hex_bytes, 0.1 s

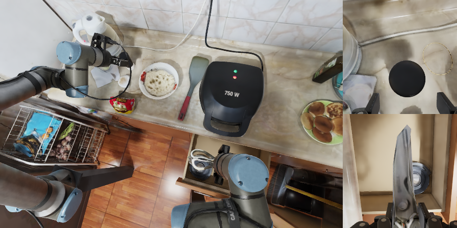R 95 701 -21, -6 100 2, -28 0 -96, 35. L -348 704 478, 21 87 45, 91 0 -42, 75. Camera 814, -12 96 26, 99 13 0

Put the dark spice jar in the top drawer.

8247F883F800800800FFA80280082980080080023A
